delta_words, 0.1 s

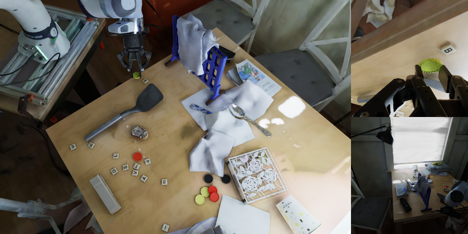R -166 771 583, 0 82 -58, 100 3 5, 30. Camera 820, 0 89 45, 100 0 0

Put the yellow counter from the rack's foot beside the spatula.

R left 62 up 8 near 68 cw 20 tipright 2 close 30
